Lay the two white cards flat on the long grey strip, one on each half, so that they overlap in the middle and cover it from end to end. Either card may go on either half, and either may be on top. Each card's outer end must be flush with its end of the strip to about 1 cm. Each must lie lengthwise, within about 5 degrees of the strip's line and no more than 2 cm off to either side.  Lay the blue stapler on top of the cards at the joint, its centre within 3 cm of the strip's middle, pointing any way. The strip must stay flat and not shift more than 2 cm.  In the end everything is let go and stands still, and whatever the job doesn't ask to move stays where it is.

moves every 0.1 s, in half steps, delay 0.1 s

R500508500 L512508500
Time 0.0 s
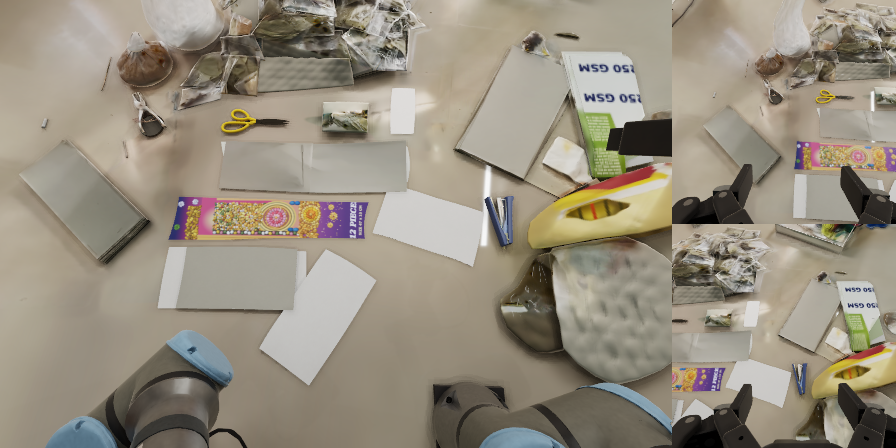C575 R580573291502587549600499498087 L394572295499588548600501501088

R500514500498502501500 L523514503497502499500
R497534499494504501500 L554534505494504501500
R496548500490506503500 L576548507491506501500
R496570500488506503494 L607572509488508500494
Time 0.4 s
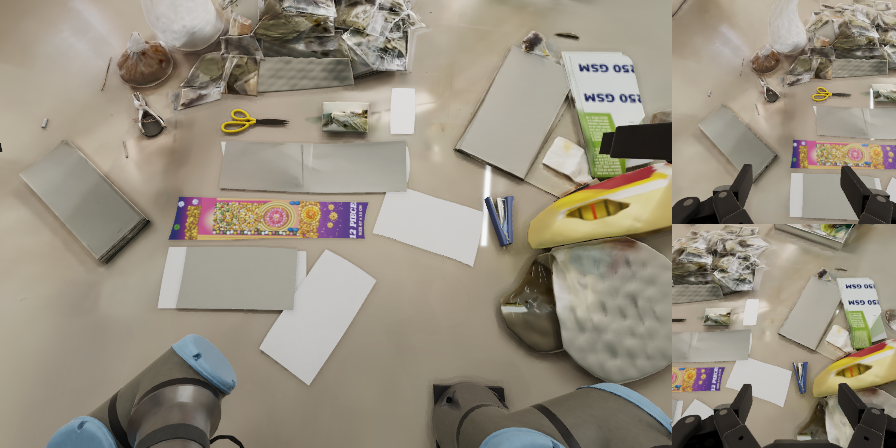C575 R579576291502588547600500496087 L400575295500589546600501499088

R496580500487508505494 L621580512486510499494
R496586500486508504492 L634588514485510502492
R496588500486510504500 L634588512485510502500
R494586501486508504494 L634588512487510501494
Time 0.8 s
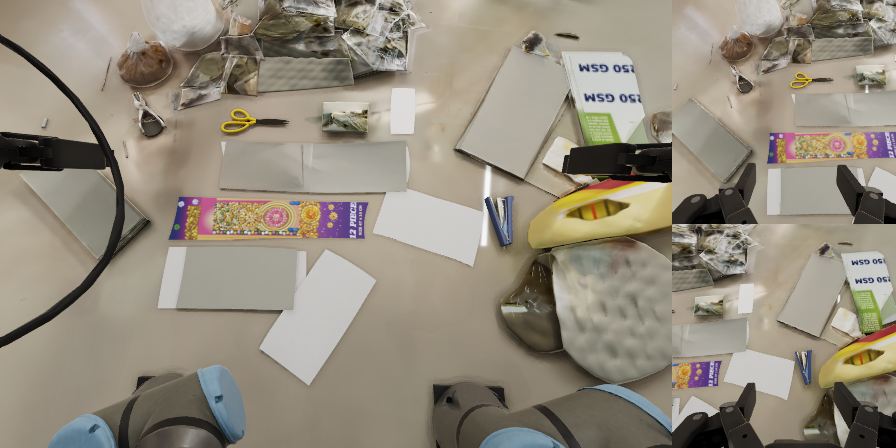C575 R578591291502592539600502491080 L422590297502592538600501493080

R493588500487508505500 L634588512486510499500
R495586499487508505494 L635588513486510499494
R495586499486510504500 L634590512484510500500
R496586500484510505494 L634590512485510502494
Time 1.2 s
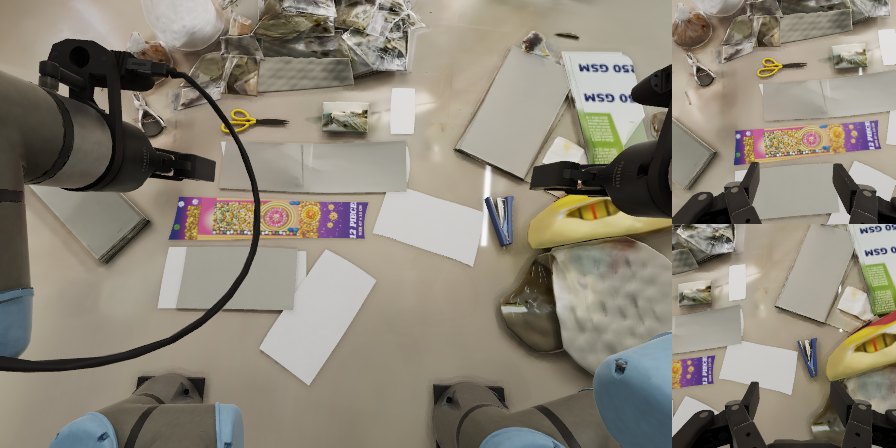C575 R577606291501595532599504486074 L447606300504595530599500487074

R496588500484508505500 L634588512485510502500
R495588499486508504494 L635584513487510501494
R495586499486508504500 L634584514487510501500
R495586499486510504495 L633586513487510501495
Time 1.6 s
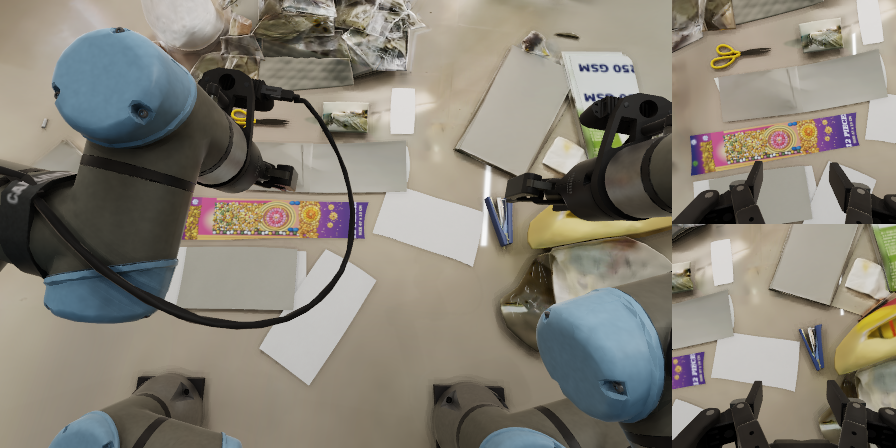C575 R576622291500597523598504480067 L472622302505598521598499480068

R496586500485508506500 L635586513485510502500
R495586499486508504494 L635586513484510500494
R495586499486508504500 L635588513486510499500
R495586499486510504494 L634588512486510499494
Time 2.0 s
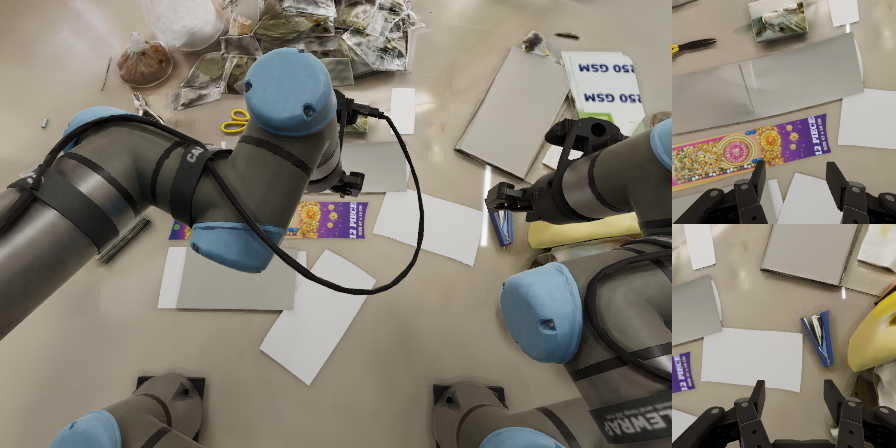C575 R575637291498599514597505475062 L496637304505599511597498474062

R495588499485510506500 L636588511487510501500
R495590499487508505495 L628590513487508501495
R495594499486508504500 L620594511487508501500
R497596499491506501500 L584598509491506501500
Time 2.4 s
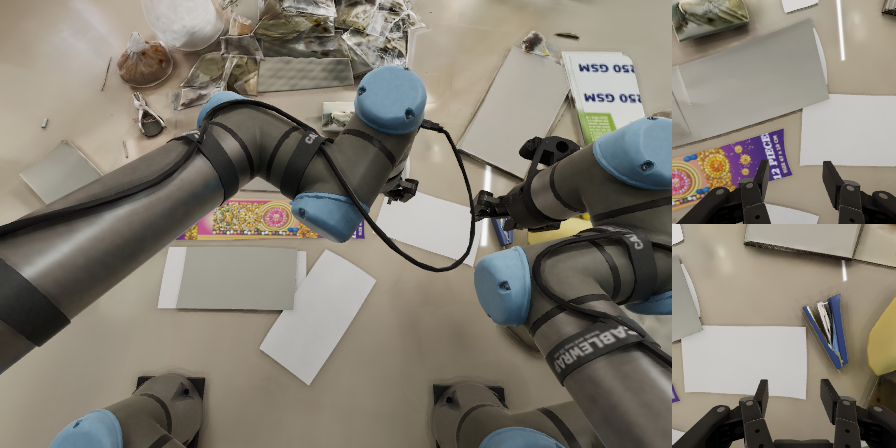C575 R574653291496600505595506469056 L520653306505600502595496469057

R499600498494504501500 L555598503494504501500
R501578497 L521578500
R501554497 L511556498
R501522497 L502524499
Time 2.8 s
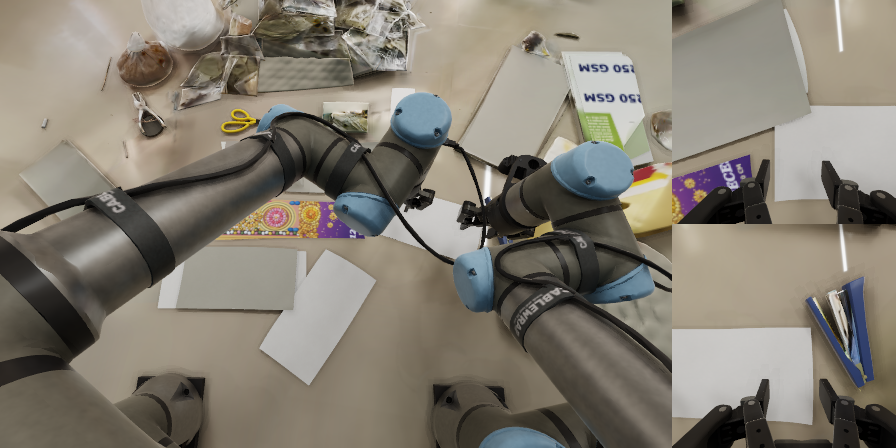C575 R574670291495600502594505467055 L530670307505600499594495467056

R500512496 L500514496
R500502496 L499504494
L499502498
hold
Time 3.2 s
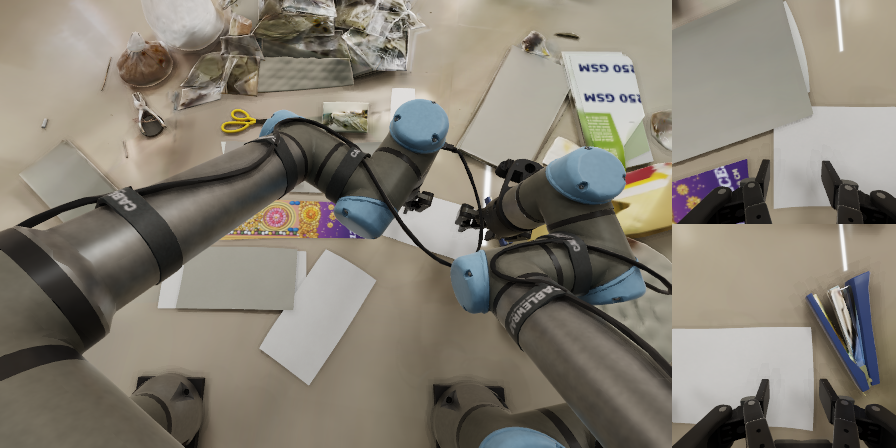C575 R574671291495600502594505467055 L529672306505600498594495467056

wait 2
R499508503498500497500
R500516504498500492500
R500516504498500492500
R500514504499500494500
R502514503497500495500
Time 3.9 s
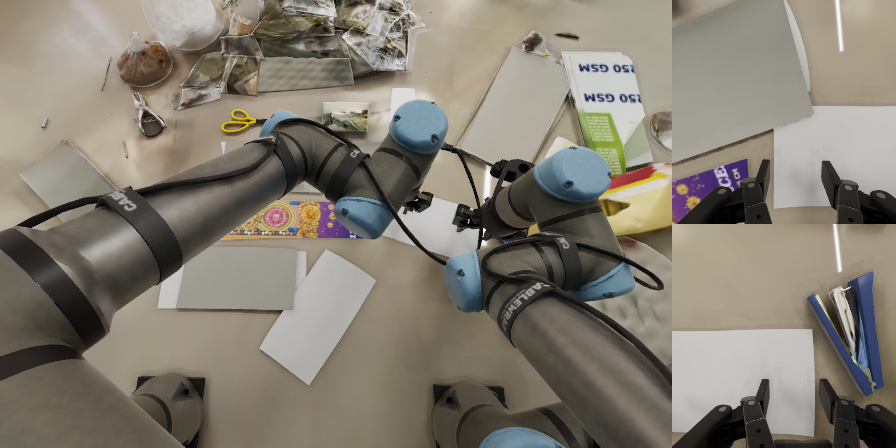C575 R574673291499600501594501466055 L529672306505600498594495467056

R501514502
R500510500
R499506498
R498506497
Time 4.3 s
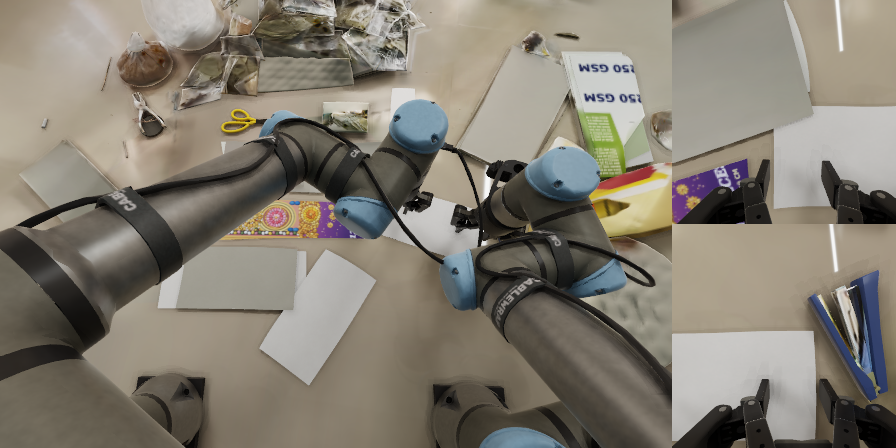C575 R574675291501600500594499467055 L529672307505600498594495467056

R498504497
R500504496
R500504496
R500502496
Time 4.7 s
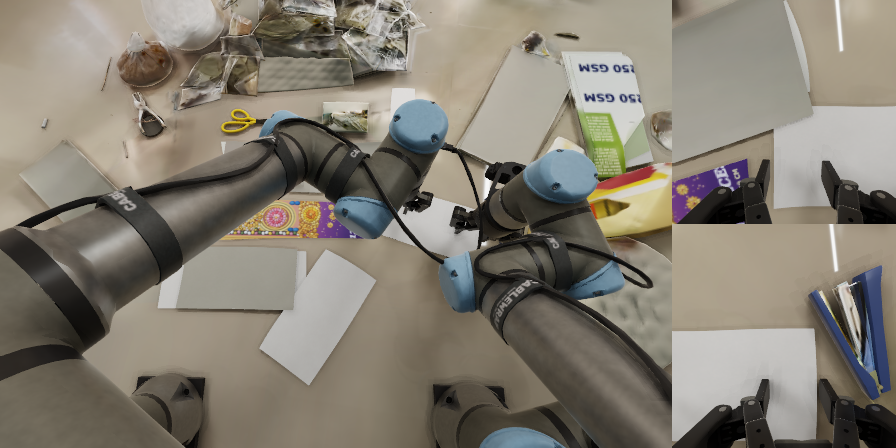C575 R573676291501600500594499467055 L529672307505600498594495467056

hold
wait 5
R499500498
R498502497
R498502497
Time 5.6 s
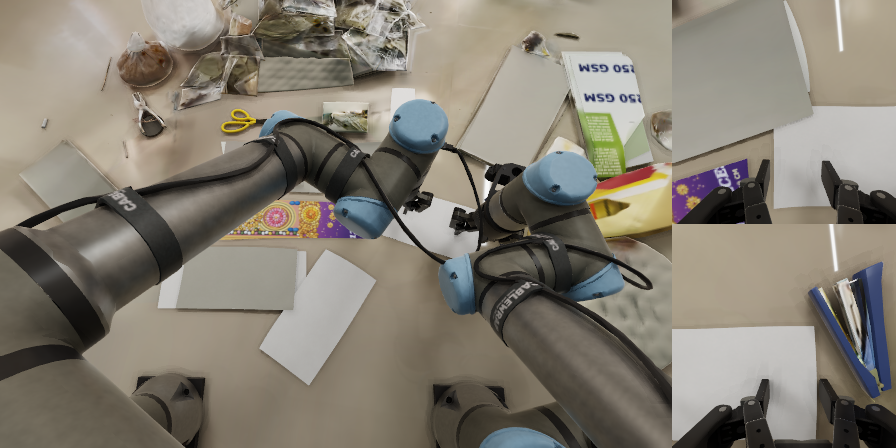C575 R573676290501600500594499467055 L529671307505600498594495467056

hold
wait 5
R499502498
hold
R500502496
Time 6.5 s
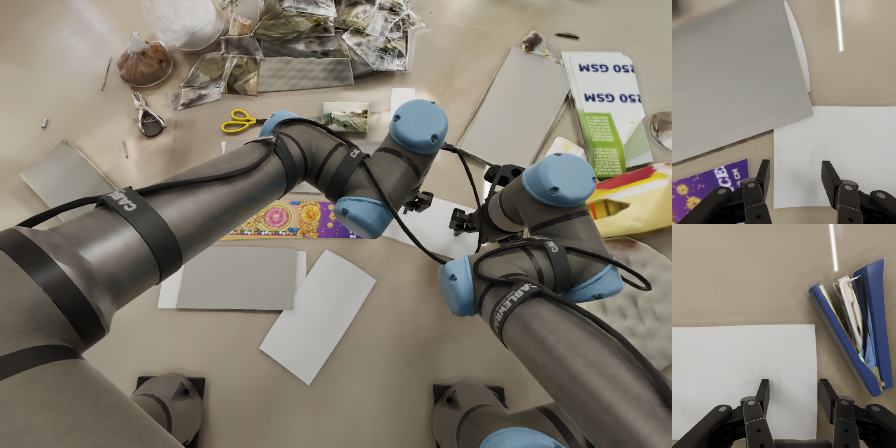C575 R573676290501600500594499466055 L529671307505600498594495467056

R500502493
R499502491
R501502490
R501504490
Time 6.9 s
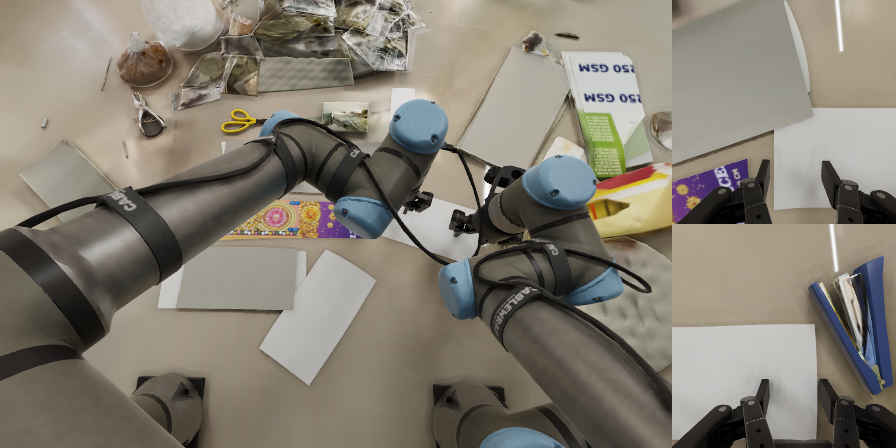C575 R573676289501600500594499467055 L529671307505600498594495467056

R501504490
R501504490
R502502487 L500500496
R502502487 L500500493
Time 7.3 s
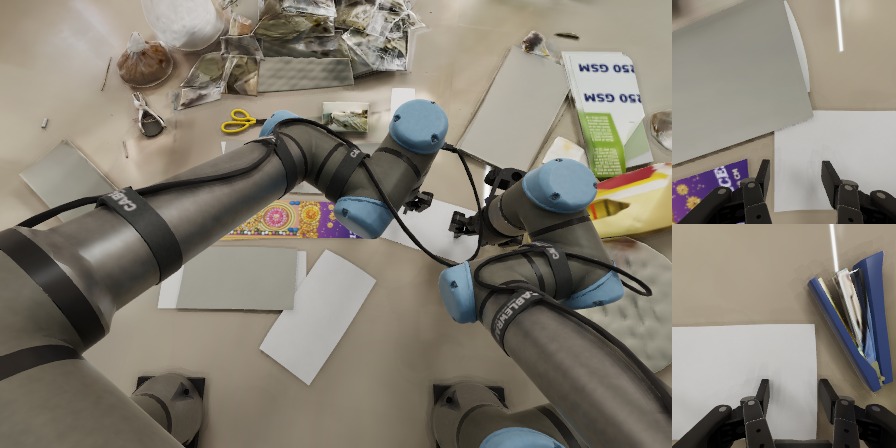C575 R573676288501600500594500467055 L529671307505600498594495467056

R502502487 L499500491
R500502488 L499502491
R500502488 L499502491
R500504488 L501502490
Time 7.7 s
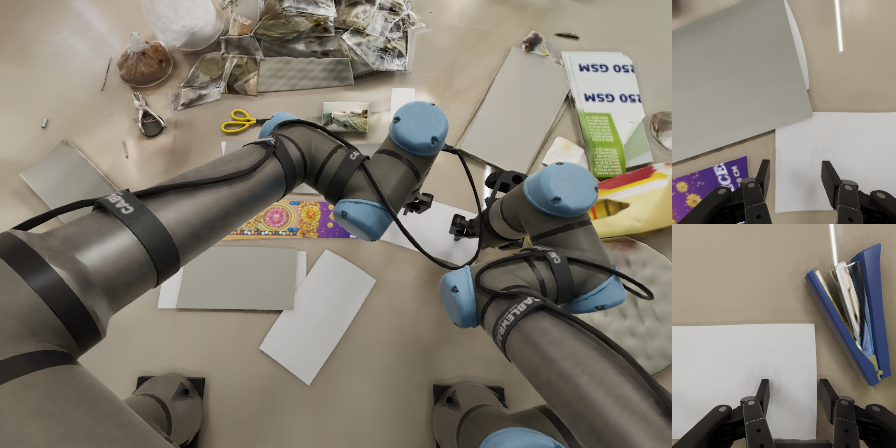C575 R573676287501600500594499467055 L529671306505600498594495467056

R501504490 L501502490
R503502489 L499502491
R502502487 L499502491
R502502487 L499500491
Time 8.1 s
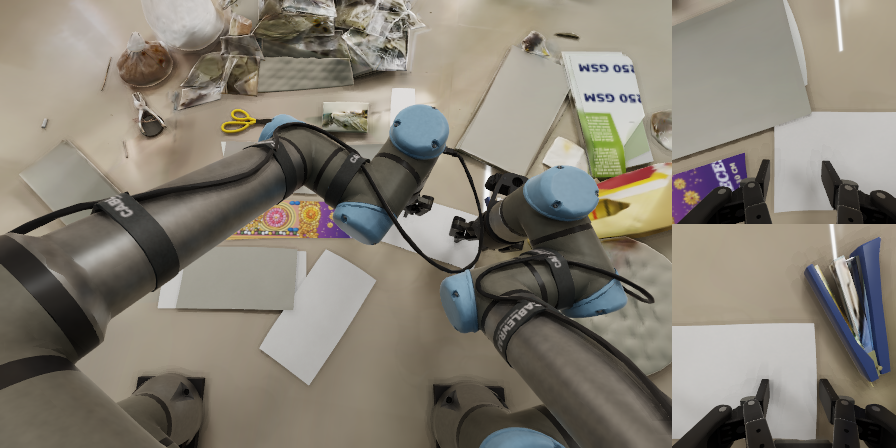C575 R573676286501600500594500467055 L529671304505600498594495467056

R500504488 L501502490
R500502488 L498502489
R500502488 L498502489
R502502487 L498500489
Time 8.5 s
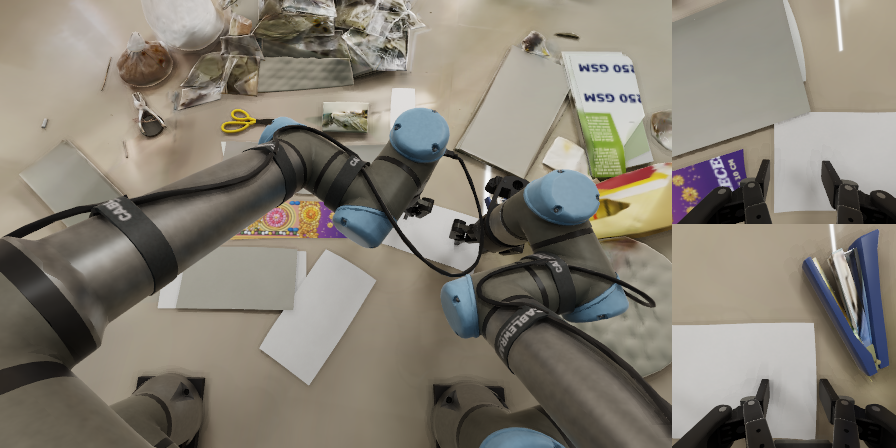C575 R573676284501600500594500467055 L529671303505600498594495467056

R503504489 L501502490
R503504489 L501502490
R501502490 L499502491
R500502488 L499502491
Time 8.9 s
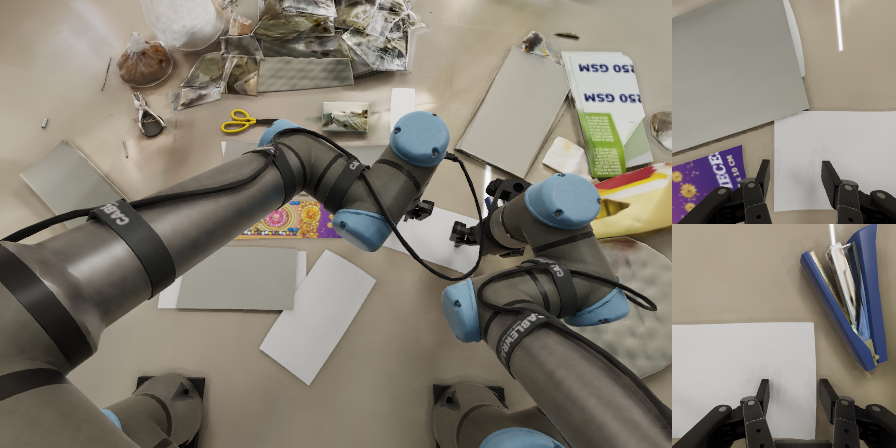C575 R573676283501600501594500467055 L529671302505600498594495467056

R502502487 L499502491
R502504487 L501502490
R502502487 L498502489
R500502488 L498502489
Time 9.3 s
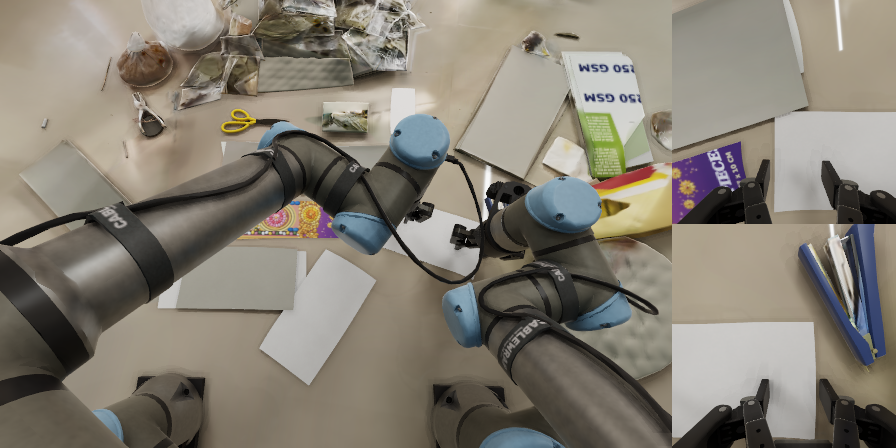C575 R573676282501600500594500467055 L529671301505600498594495467056

R502502487 L499502491
R501504490 L501502490
R501504490 L501502490
R501502490 L498502489
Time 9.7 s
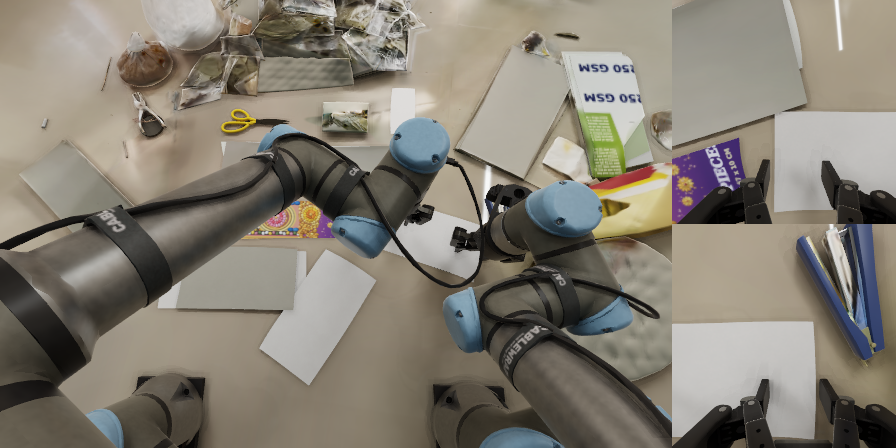C575 R573676280501600500594500466055 L529671299505600498594495467056

R501498490 L500502493
R502492492 L500502493
R501484506500500504500 L500502496
R502474520503500510500
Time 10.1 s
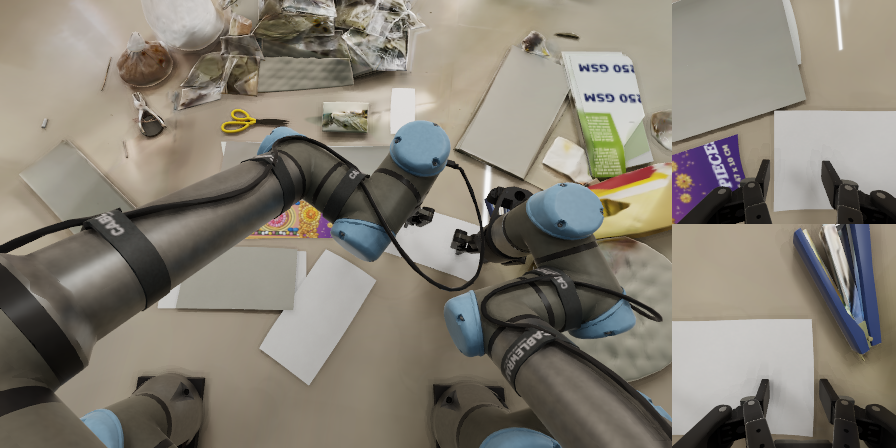C575 R573676279501600499594499467055 L529671299505600498594495467056

R503474524504500511500
R504478519504500507500
R501488509 L500500496
R499492503 L500500496
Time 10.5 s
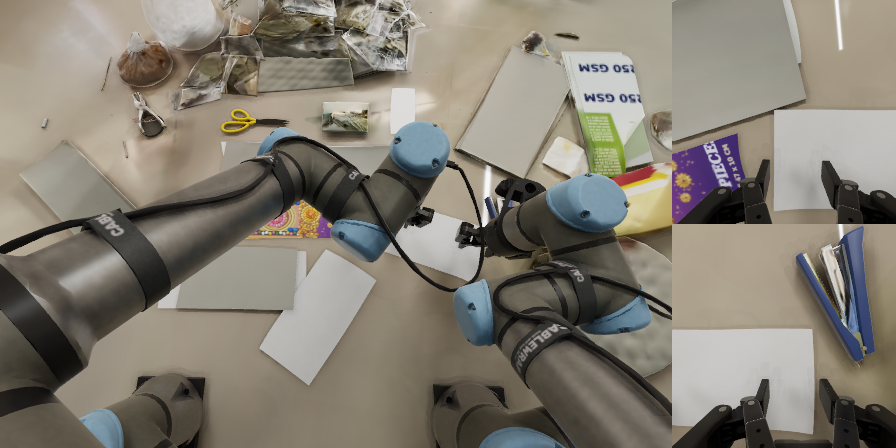C575 R573672282495600502594505467055 L529671298505600498594495467056

hold
hold
hold
hold
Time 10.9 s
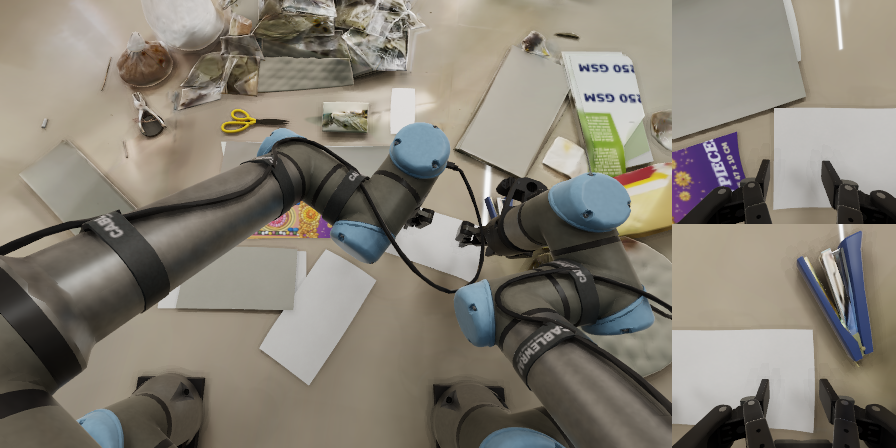C575 R573671282495600502594505467055 L529671298505600498594495467056

R500506500 L500508500
R501512502 L500516500
R501516502 L499522498
R502516503 L499524498
R502516503 L499522498
R501514502 L499518498500502500500
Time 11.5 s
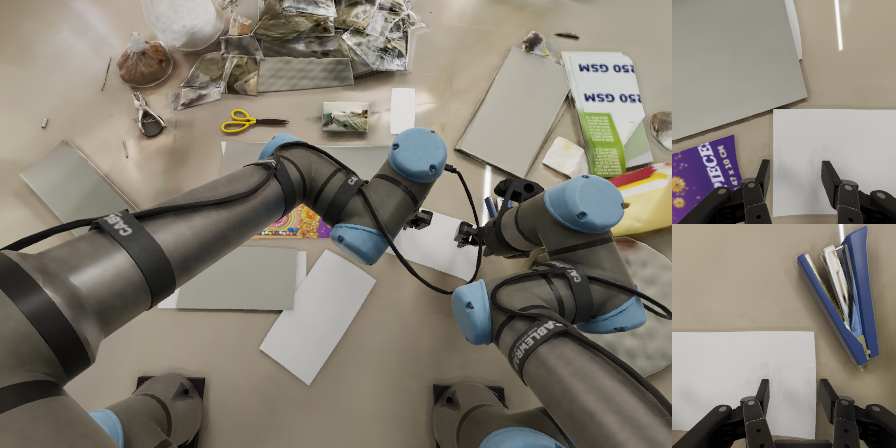C575 R573674283495600502594505467055 L529675298505600499594495467056

R501512497 L499516498
R500508496 L499512498
R498506497 L499510498
R498502497 L499508498
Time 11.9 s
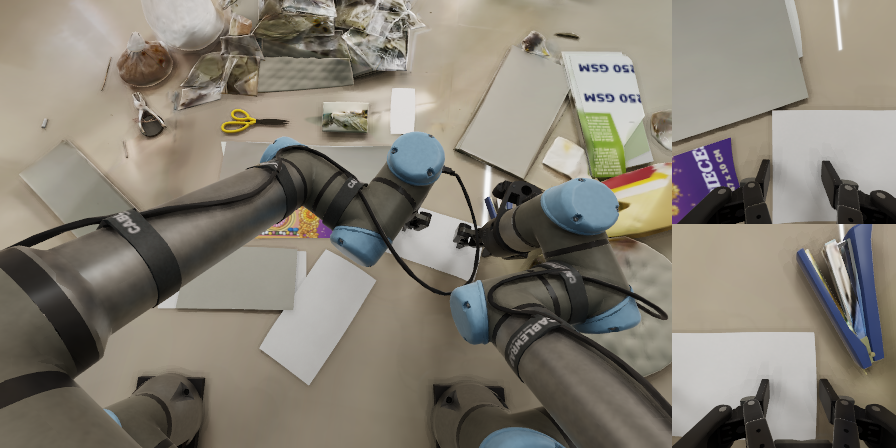C575 R573676282495600502594505467055 L529676298505600499594495466056

R498502497 L499508498
R500502496 L499506498
L500504496
L500504496
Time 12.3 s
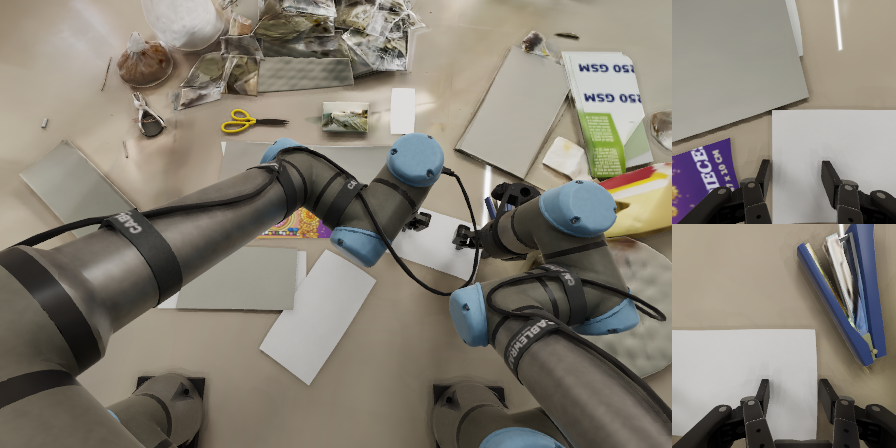C575 R573676281495600502594505467055 L529677298505600499594495466056

L498504497
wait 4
R499500498 L499502498
R500502496 L498502497
R500502496 L498502497
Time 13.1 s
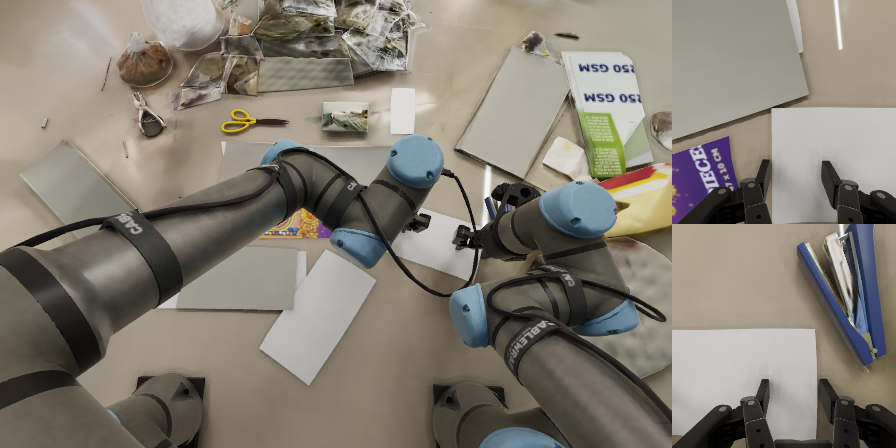C575 R573676281495600502594505467055 L529677297505600499594495466056

R501500497 L500502496
R501500497
hold
hold
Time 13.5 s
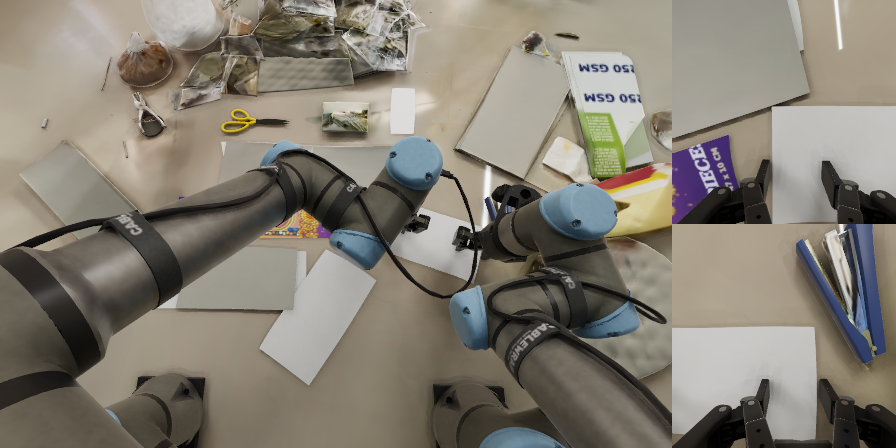C575 R573676281495600502594505467055 L529677297505600499594495466056

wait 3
R501502497
hold
R501500495
hold
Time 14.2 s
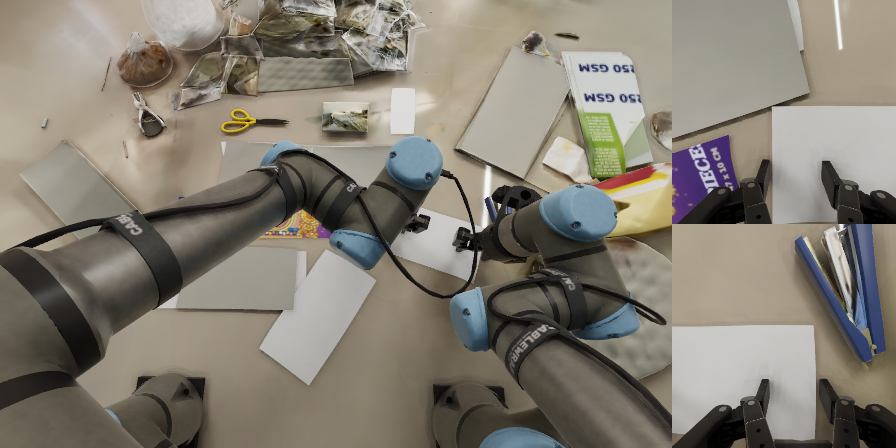C575 R573676280495600502594505467055 L529677297505600499594495466056

hold
hold
hold
R501502497
hold
R501502497
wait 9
R500500496
R500498496
R499498494
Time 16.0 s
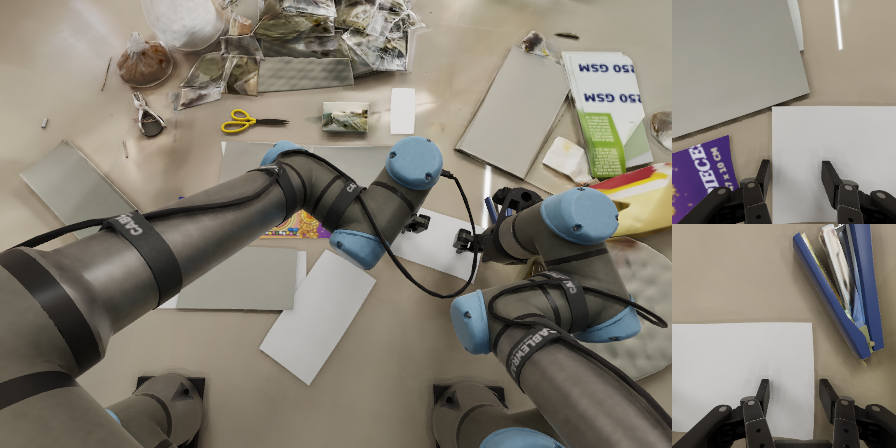C575 R573676279495600502594505467055 L529677297505600499594495466056

R495498496 L501500497
R494500497 L502500496
R494500497 L502500496
R495500499 L504500495
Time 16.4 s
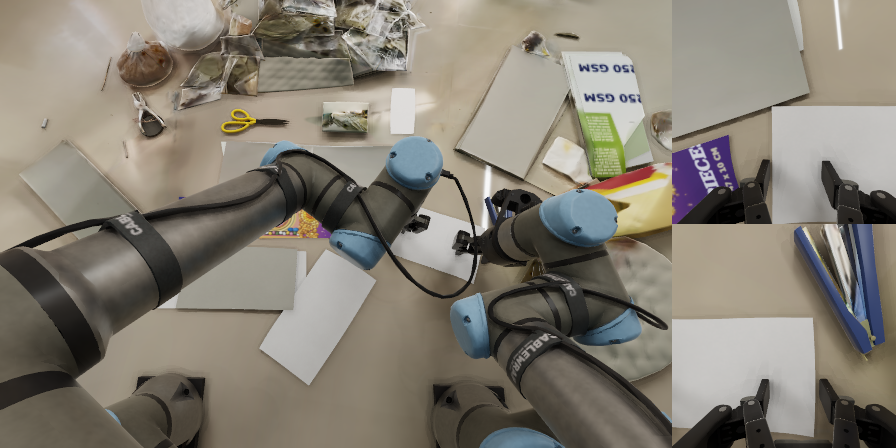C575 R572676279495600502594505467055 L529677297505600499594495466056

R495500499
R495500499 L503500498
R495500499
R495500499 L504500500
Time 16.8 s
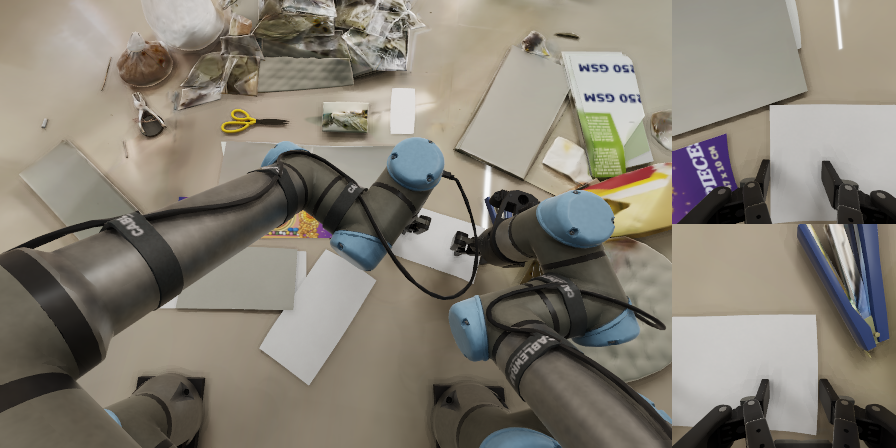C575 R571676278495600502594505467055 L529677296505600499594495466056

R493500500
R496500500
hold
hold
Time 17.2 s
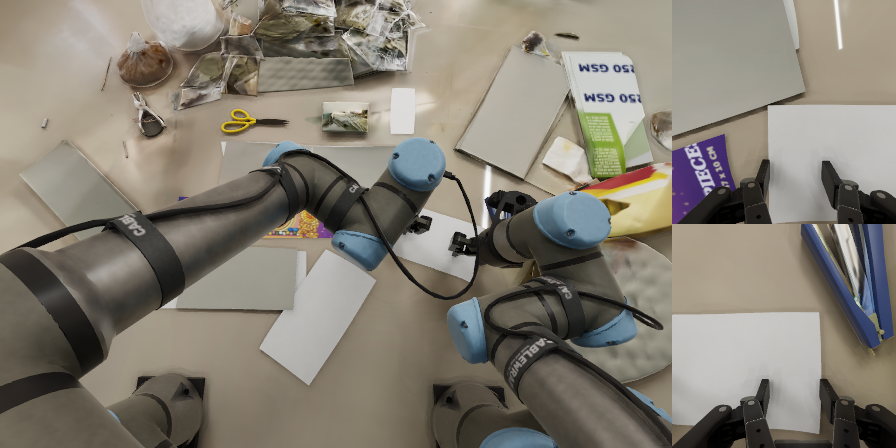C575 R571676278495600502594505467055 L530677296505600499594495466056

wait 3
R497498499 L502498496
R496496498 L503498494
R496494493 L504494491499500498500
R496492493 L503492489
R495486496501502502500 L504484491
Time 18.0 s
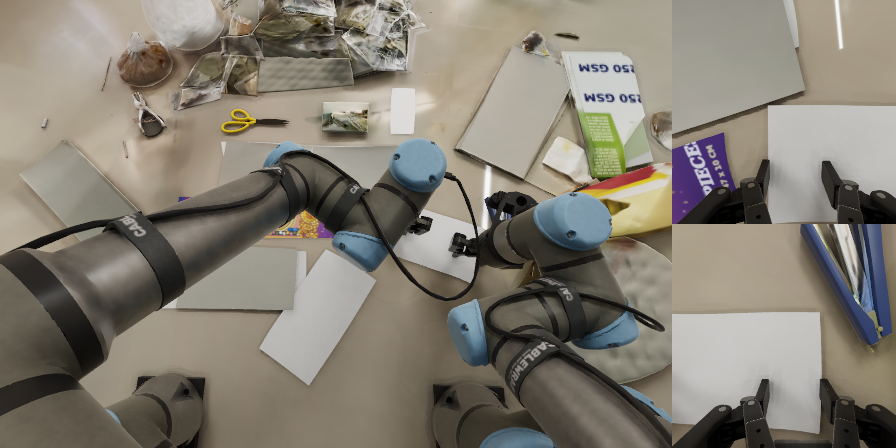C575 R570676277495600502594505467055 L530677295505600498594495466056

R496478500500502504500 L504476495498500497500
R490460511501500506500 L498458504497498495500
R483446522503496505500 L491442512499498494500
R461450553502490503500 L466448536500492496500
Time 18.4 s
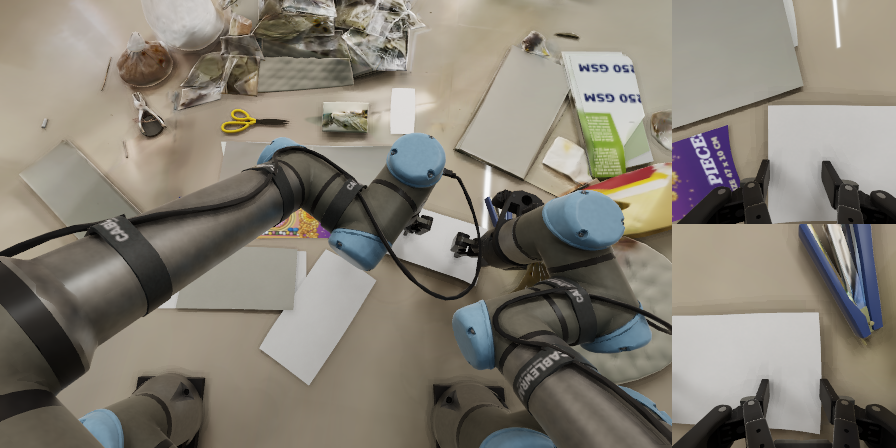C575 R570671277494600502594507466055 L529673295506600497594493467056

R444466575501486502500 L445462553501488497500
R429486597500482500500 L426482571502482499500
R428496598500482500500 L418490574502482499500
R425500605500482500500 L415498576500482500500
